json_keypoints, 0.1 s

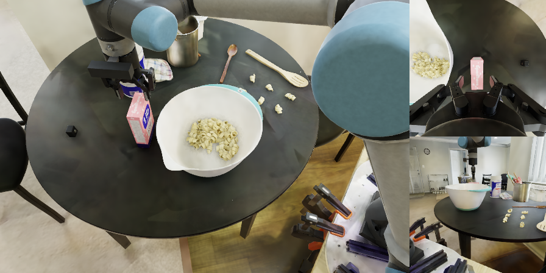R 735 138 200, 0 0 -100, 87 49 0, 65. Camera 273 446 732, 34 -47 -82, -81 -58 0
{"arm": {"points": [735.4, 138.0, 320.1, 698.4, 116.9, 200.1, 772.4, 158.4, 200.0]}}

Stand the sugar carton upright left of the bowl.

{"arm": {"points": [736.7, 136.2, 296.9, 699.7, 114.9, 177.0, 773.8, 156.7, 176.9]}}
